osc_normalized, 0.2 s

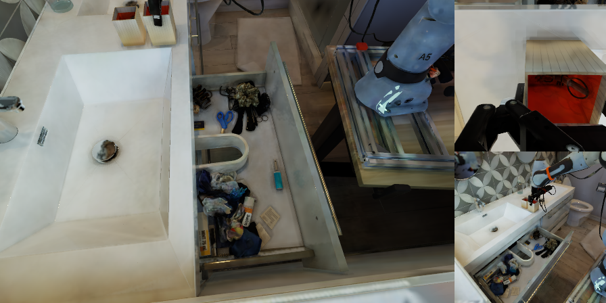R 699 -103 69, 14 1 -99, -14 99 -1, 72. Camera 473 512 435, 2 -45 -89, -100 -5 0

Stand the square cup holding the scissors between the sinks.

[-0.001, 0.003, -0.003, 0.003, 0.001, -0.002, -1.00]
